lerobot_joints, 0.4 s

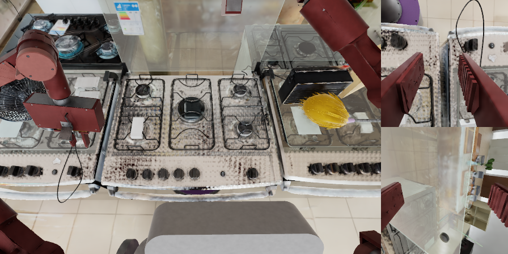R joints 45 95 0 -35 72 70 -47, 800 -87 405, 81 0 -59, 59 -1 81, 79. L joints -50 46 6 -104 -130 116 115, 341 373 221, -30 15 -94, 5 99 14, 31. Camera 113 37 756, 46 0 -89, -1 -100 0
{"right_j1.pos": 44.7, "right_j2.pos": 95.2, "right_j3.pos": 0.4, "right_j4.pos": -34.6, "right_j5.pos": 71.8, "right_j6.pos": 70.2, "right_j7.pos": -46.6, "right_grip.pos": 86, "left_j1.pos": -50.1, "left_j2.pos": 46.5, "left_j3.pos": 5.8, "left_j4.pos": -104.0, "left_j5.pos": -130.1, "left_j6.pos": 116.2, "left_j7.pos": 115.2, "left_grip.pos": 34}

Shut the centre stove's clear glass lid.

{"right_j1.pos": 43.6, "right_j2.pos": 97.0, "right_j3.pos": 0.8, "right_j4.pos": -30.8, "right_j5.pos": 71.3, "right_j6.pos": 69.6, "right_j7.pos": -47.9, "right_grip.pos": 87, "left_j1.pos": -50.3, "left_j2.pos": 46.4, "left_j3.pos": 6.1, "left_j4.pos": -104.0, "left_j5.pos": -130.1, "left_j6.pos": 116.1, "left_j7.pos": 115.2, "left_grip.pos": 34}
